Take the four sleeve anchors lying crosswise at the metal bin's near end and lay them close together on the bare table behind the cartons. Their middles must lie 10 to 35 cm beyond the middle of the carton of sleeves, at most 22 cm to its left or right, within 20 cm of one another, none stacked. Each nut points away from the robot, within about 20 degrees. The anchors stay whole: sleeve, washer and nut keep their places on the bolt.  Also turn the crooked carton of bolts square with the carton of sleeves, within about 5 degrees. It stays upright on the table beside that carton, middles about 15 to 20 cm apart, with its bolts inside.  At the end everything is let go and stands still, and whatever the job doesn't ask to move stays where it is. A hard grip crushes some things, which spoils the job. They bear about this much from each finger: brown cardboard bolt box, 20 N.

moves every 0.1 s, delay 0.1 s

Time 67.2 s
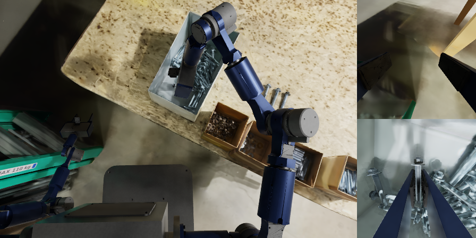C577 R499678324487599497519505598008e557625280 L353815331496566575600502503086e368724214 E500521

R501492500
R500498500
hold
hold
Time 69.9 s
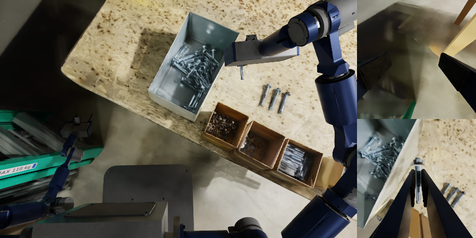C577 R549654334498595530600500505008e589605257 L353815331496566575600502503086e368724214 E500521

R543559480489527502492e521517492
R536549479490523501492e516513493
R526537482493517500492e512510494
R515522489496510500492e507506496
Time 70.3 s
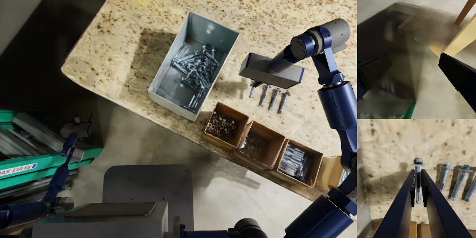C577 R566677326505599514594500467008e597612255 L353815331496566575600502503086e368724214 E500521

R506508496498503500492e502502499
hold
hold
hold
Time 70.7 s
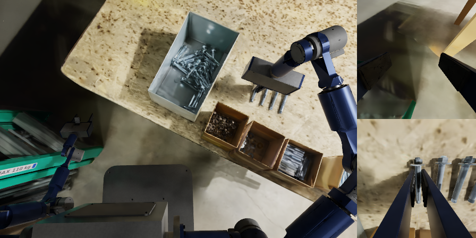C577 R569681324506599511592499462008e598613254 L353815331496566575600502503086e368724214 E500521

hold
R500493500500500500514
R500487500500500500513
R499486500500500500505
R499487500
R500493500
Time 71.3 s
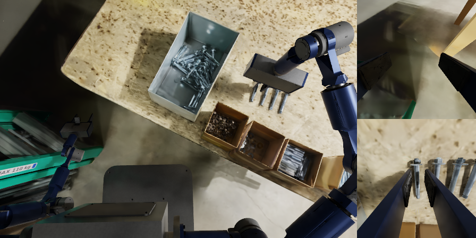C577 R569677324505599511592500461021e598612254 L353815331496566575600502503086e368724214 E500521

R500498500
hold
hold
R499478487502500500500e505493489
R498433457506499499500e514480466
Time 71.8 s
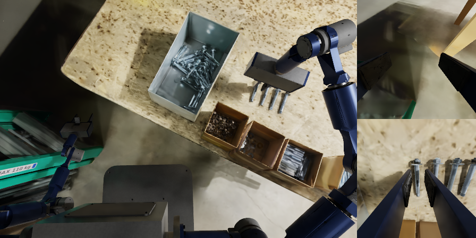C577 R569674323505599512592500461021e598610252 L353815331496566575600502503086e368724213 E500521

R503408432510499496500e519475450
R508430441509501495500e515483458
R505470475504501498500e506493482
R502494496
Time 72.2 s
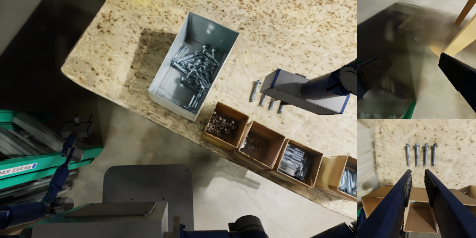C577 R570645301510597522592499461021e604603238 L353815331496566575600502503086e368724213 E500521

hold
hold
hold
hold
